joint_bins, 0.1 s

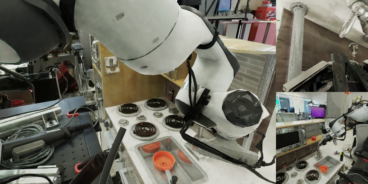R joints -48 76 44 -86 24 163 -105, 756 -72 135, 52 55 -65, -72 70 1, 9. Camera 295 -485 534, 31 85 -42, 94 -34 0

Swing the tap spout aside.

127 128 128 127 128 128 127 26
